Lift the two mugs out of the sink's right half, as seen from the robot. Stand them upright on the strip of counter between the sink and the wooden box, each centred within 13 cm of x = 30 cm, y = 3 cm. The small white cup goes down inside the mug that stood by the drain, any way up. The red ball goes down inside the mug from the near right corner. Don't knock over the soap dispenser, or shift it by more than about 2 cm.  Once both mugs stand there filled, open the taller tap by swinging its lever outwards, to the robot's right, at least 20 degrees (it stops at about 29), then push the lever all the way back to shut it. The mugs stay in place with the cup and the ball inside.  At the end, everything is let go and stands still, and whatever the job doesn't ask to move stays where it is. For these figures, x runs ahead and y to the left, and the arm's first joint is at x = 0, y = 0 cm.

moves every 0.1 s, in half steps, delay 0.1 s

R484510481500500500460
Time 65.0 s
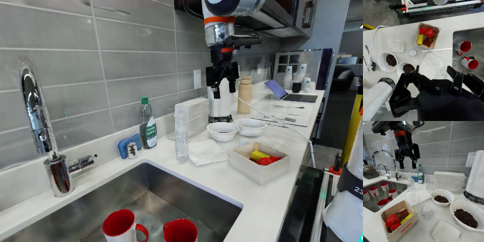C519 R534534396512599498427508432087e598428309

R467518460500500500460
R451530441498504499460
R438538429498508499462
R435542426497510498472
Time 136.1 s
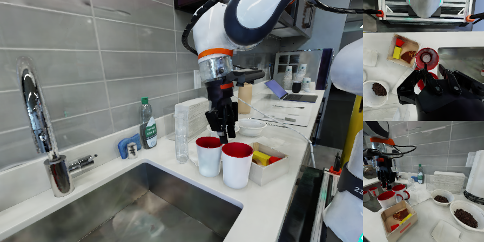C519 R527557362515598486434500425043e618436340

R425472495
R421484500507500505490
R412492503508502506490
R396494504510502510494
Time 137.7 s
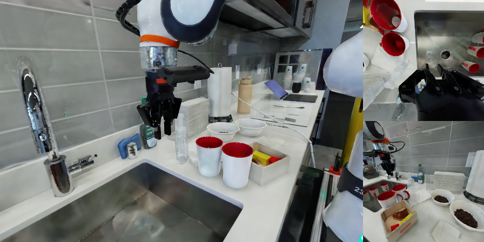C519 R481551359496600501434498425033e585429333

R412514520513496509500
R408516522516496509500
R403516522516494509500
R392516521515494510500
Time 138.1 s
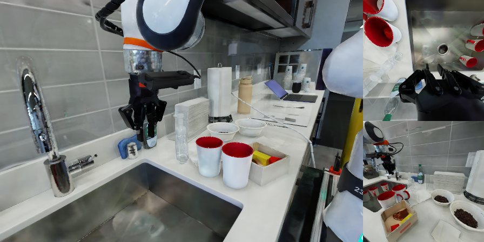C519 R469552358490599505435497424033e575429325

R410514522514494508500
R406518521517494507500
R402520521516494509500
R394520520515494510500
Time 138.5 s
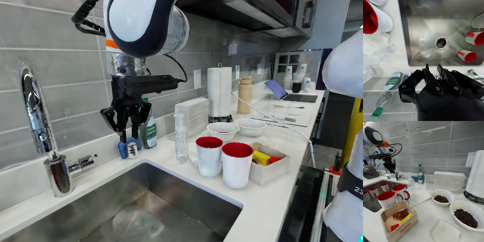C519 R457552358486599509435498424033e564432317

R410522522513496507500
R420526526511496505500
R429528528509496504500
R434526527508496503500
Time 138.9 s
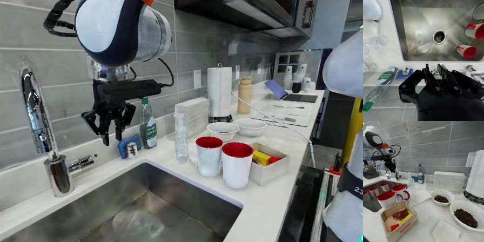C519 R447553358482598513436499423033e555435310

R441524524505496503500
R448522522503496502500
R453522521
R459520520
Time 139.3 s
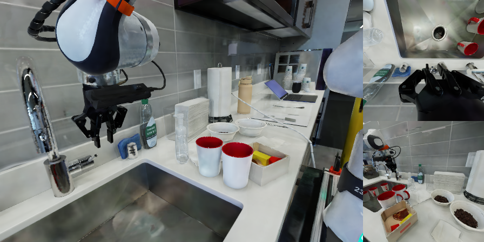C519 R440555359481597515436500423033e549439308

R463520518
R465520514502496501500
R466520513
R472520512
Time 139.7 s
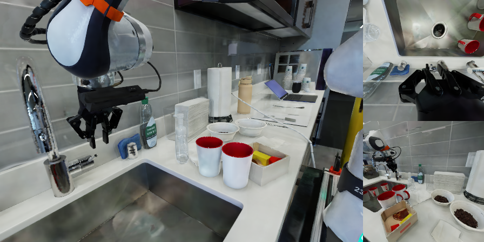C519 R437555360481597516436500423033e546441307

R476518513
R482516514
R485516514
R486514512
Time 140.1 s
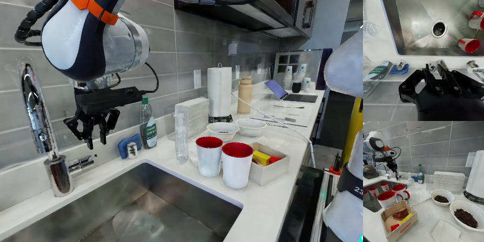C519 R435556360481597517436501423033e545442306

R487514511
R487514511
R491510509
R495506504
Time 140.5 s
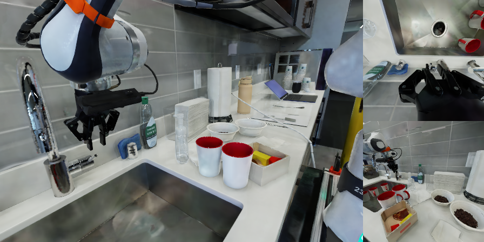C519 R434557361480597516437500423033e543443307

hold
R500498497
R501496496
R502496497
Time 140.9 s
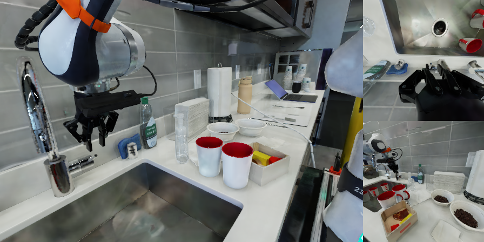C519 R433558361480597516437500422033e542444306

R504496498
R504496498
R504496498
R504496498
R504496498
R504496498
R504496498
R504498498
R504498498
R504500498
R506500499
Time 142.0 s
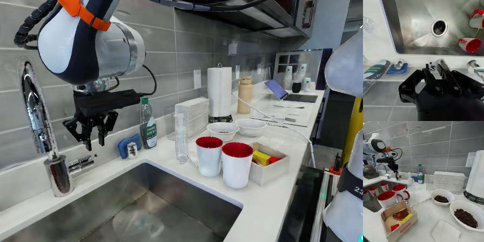C519 R433558361480597516437500422033e542444307

R506502499
R504502501
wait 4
R492518504511500513500
R485536507520500524500
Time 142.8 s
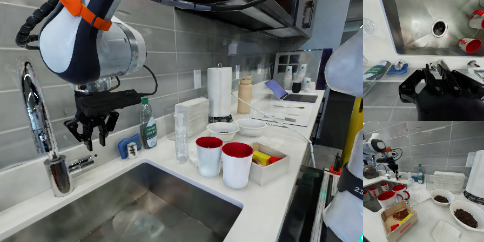C519 R433558361480597516437500422033e542444306

R483558510525500530500
R484574508527502531500
R482578512519502521500
R481574516513504512500
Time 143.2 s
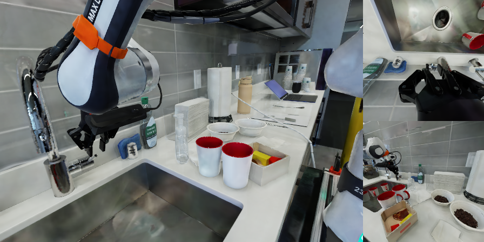C519 R432563362467591525438499421033e541445304

R478552516507504507500
R479530519505504506500
R487510525504502505500
R493498530
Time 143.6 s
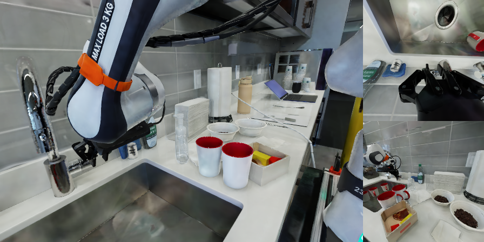C519 R433570362465589529438501422033e537448303

R496500534
R497504535
R500508534
R501510533
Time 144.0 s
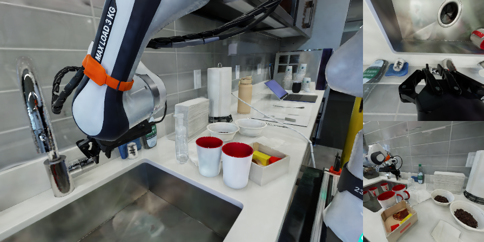C519 R433570366465589530437501423033e536449305

R500508524
R500508524
R499508522
R499508522
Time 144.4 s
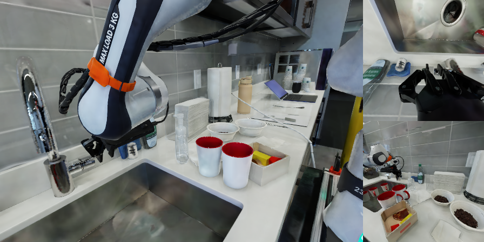C519 R434571370465589530437501423033e536449307

R499508522
R500508524
R500510524
R498508520
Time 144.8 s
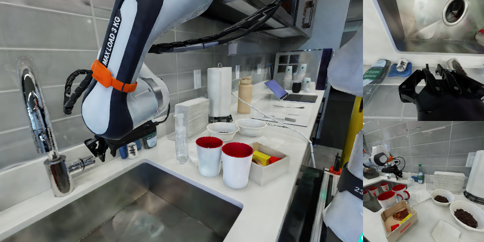C519 R435572372465589530437501422033e535449309

R497504515
R493502510
R493502507
R493502507
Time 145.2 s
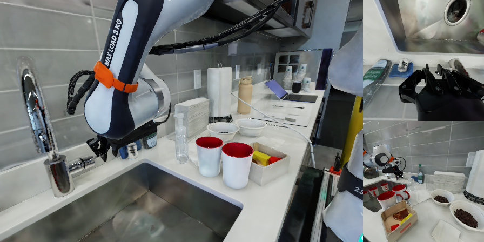C519 R436573373465589530437501422033e535449310

R493502507
R494502505
R494500505
R495500504
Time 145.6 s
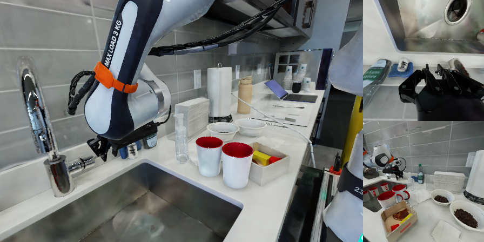C519 R435573374464589529437500422033e535449311

R496500502
R496498502
R496498502
R496500502
R496500502
R496500502
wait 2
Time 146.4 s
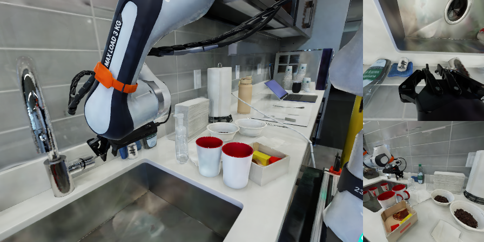C519 R435573374463588530438500422033e535449311

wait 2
R502496504
R504490505
R504490505
R505488506
R488488486
R472488470
R472490467
R480496463
R486498468
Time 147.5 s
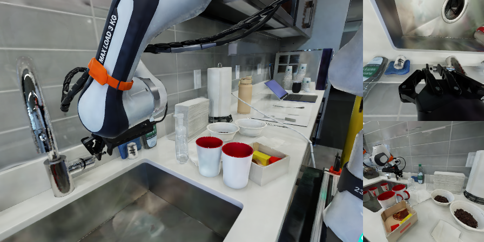C519 R431571371462588529439500421033e535449310

R491500471500506497500
R488500465
R483498458
R481500457
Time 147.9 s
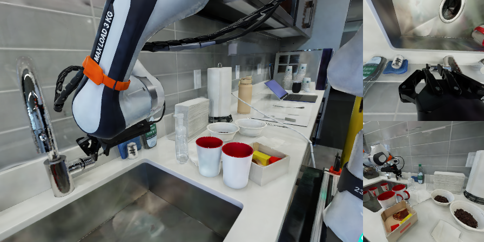C519 R430570369462588529438500421034e535449307

R482502460
R488504469
R491506474
R494506478
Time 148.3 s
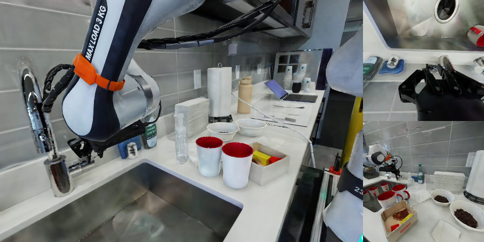C519 R428569364461588529438499421034e535450305

R495506477
R495506477
R497506480
R499506484
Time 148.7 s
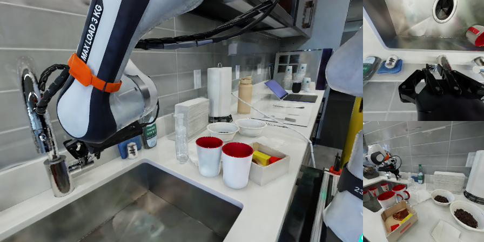C519 R427569363461588529438499421034e535450304

R500506483
R500506483
R500506483
R500506483
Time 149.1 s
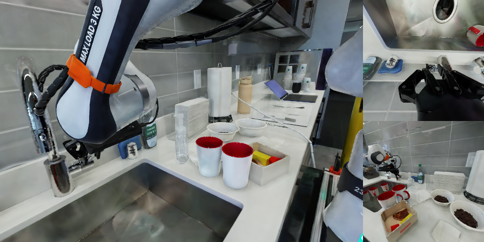C519 R427569363463588530438500422034e535451303

R500506483
R498506482
R498506482
R498506482
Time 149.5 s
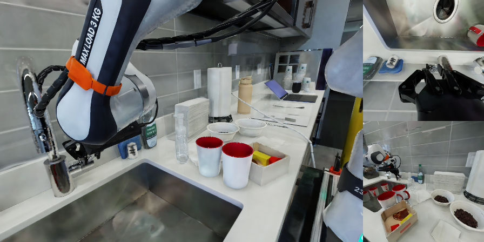C519 R427569363463588531437501422034e535451302

R505500496
R511492508
R517468504
R523444502
R535410493
R546384481
R564372472493500500540
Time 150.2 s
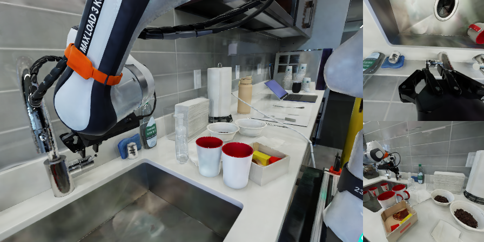C519 R426561363463587533437503422034e538448300

R579374465490500497540
R589394465487500498540
R590416466485500497540
R576462473485500497531e594448547
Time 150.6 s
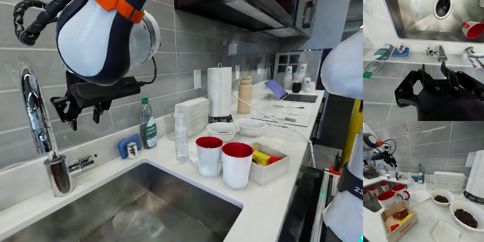C519 R430538361462586535437504422060e552439299

R560500479485500497522e559468542
R545526485486500495513
R533532494492500494500
R528530498493500495500
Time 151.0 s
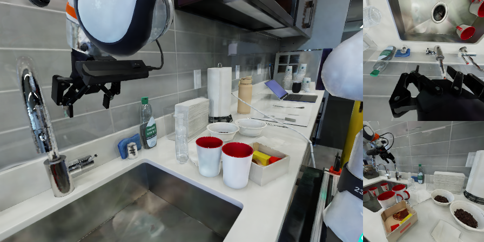C519 R436533358462587532437501422087e562434302

R526526499493500495500
R520520500494500498500
R513512499
R506504499
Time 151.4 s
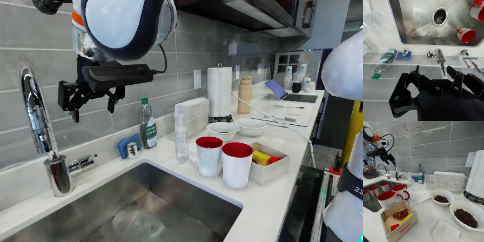C519 R439536358464588531437501422087e562433303

hold
R497496500
R496498502
R496498502
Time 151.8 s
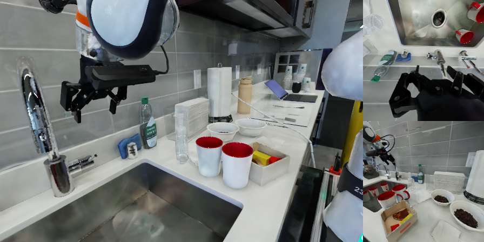C519 R439536357464589528437499422087e563433305

hold
hold
hold
hold
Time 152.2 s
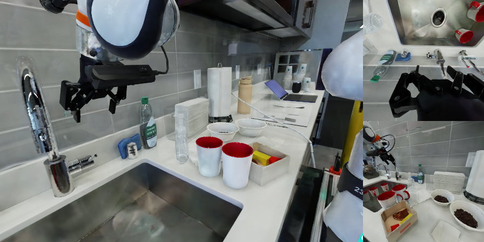C519 R439536357463588528437499422087e563433305

hold
hold
hold
hold
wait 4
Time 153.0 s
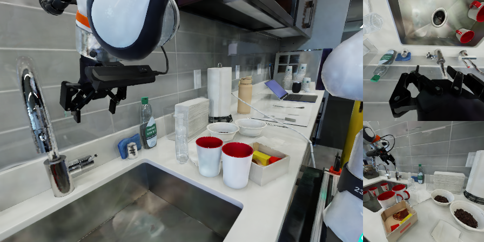C519 R439536357463588529437500422087e563433305

hold
hold
hold
hold
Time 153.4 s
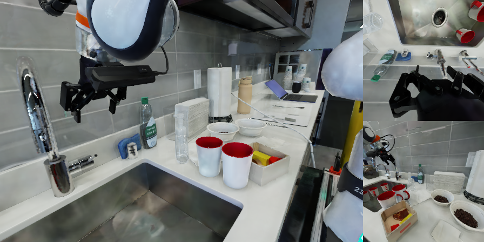C519 R439536358463588529437500422087e563433305

done
